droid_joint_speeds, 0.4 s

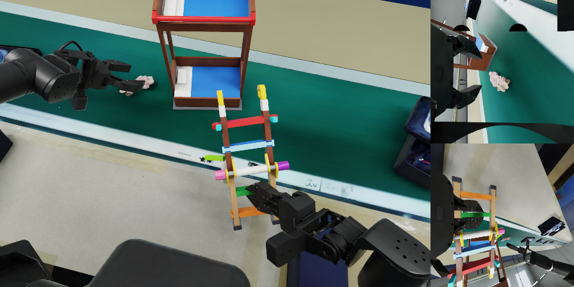R joints -71 -89 99 -147 1 11 24, 323 -93 148, 35 65 -67, 69 31 66, 14. L joints 66 127 32 -75 -80 -6 24, 621 348 94, 56 -49 -67, 59 80 -9, 81. Camera 126 -43 881, 38 10 -92, 25 -97 0

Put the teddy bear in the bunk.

[0.20, 0.63, 0.12, 0.39, 0.57, 0.37, -0.99, 1.00, 0.08, 0.12, -0.03, 0.18, -0.08, 0.05, 0.03, 0.24]
